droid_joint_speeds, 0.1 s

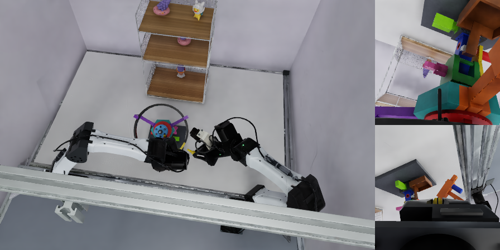R joints 46 58 40 -30 -28 -10, 138 -144 165, 7 75 -66, -93 29 24, 15. L joints -85 124 109 -70 -55 74, 182 -23 166, 83 2 -56, -22 93 -29, 3. Camera -390 -180 1202, 53 7 -84, 15 -99 1

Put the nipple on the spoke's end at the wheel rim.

[0.00, 0.00, 0.00, 0.00, 0.00, 0.00, 1.00, 0.01, -0.06, 0.02, 0.05, 0.20, -0.09, 1.00]
